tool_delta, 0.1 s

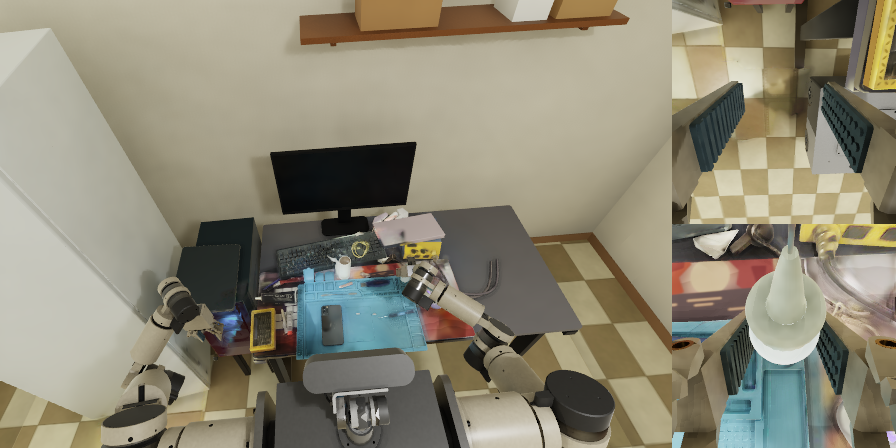R 244 1141 752, -4 85 52, 100 1 6, 35. L -444 1082 473, 5 100 0, 100 -5 7, 49. Camera 1206, -2 75 66, 100 3 0

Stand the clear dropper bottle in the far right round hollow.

R496500506500500500465 L500497500501500500501
